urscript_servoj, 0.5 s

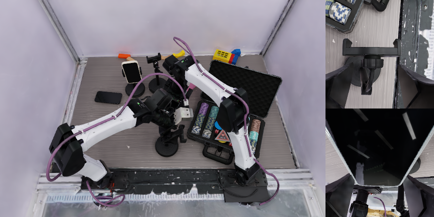R joints 37 125 119 -77 -7 67, 315 3 144, 2 18 -98, -49 -86 -17, 75. L joints -52 85 67 -38 31 22, 153 -14 171, -12 -69 -71, -98 -3 20, 70. Camera -175 18 965, 50 2 -87, -1 -100 -3
servoj([0.6453, 2.1748, 2.0726, -1.3437, -0.1237, 1.1703]) # right
rq_move(34) # right
servoj([-0.9128, 1.4766, 1.1665, -0.6674, 0.5449, 0.3792]) # left
rq_move(49) # left

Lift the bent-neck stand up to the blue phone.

rq_move(157) # right
servoj([-0.9093, 1.4819, 1.1970, -0.6659, 0.5412, 0.3774]) # left
rq_move(255) # left
